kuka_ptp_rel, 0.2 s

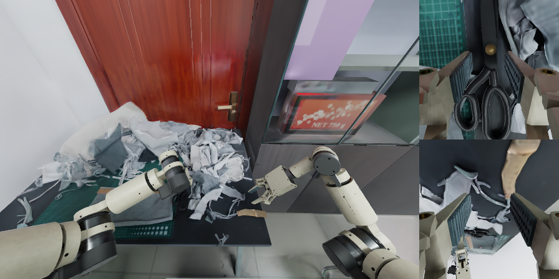R joints 149 -91 62 80 56 -104 -49, 449 -197 86, -1 57 -82, -99 -10 -6, 41. L joints -130 -114 148 -69 -2 97 -59, 535 126 44, 31 -1 -95, -4 -100 0, 34. Base. Camera 121 -2 675, 78 0 -63, 0 -100 1

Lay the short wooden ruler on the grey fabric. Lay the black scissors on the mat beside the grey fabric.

R: PTP_REL {A1 -3.64, A2 1.96, A3 -8.00, A4 0.42, A5 3.33, A6 8.40, A7 2.55}
R: GRIP(41.7)
